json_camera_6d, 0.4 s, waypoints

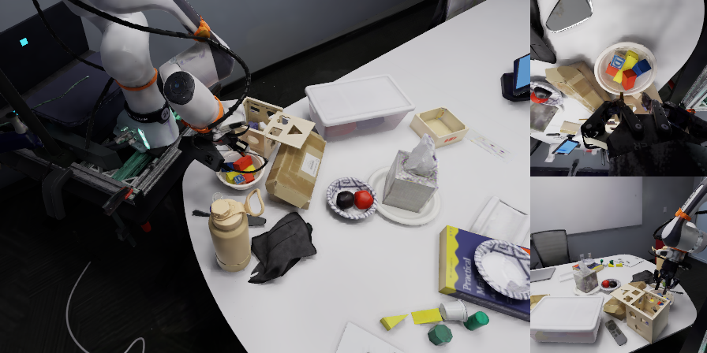R -83 -81 976, 27 30 92, -80 -46 38, 46. Camera 834, 0 -62 -79
{"arm": {"position": [-0.083, -0.081, 0.976], "rotation": [-0.540, 0.834, -0.114, -0.798, -0.463, 0.385], "gripper": 0.046}}

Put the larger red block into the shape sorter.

{"arm": {"position": [-0.079, -0.068, 0.991], "rotation": [-0.493, 0.859, -0.139, -0.828, -0.414, 0.378], "gripper": 0.046}}
